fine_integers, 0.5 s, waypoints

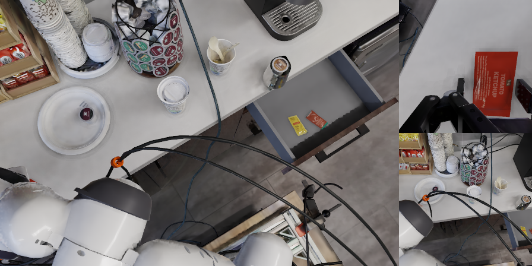R 504 427 8, -1 -1 -100, 83 55 -2, 65. Camera 163 25 1086, 23 -13 -96, -49 -87 0
50356,42712,775,-14863,-27604,312,6492

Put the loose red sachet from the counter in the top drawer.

50690,42963,490,-14945,-27642,27,6529
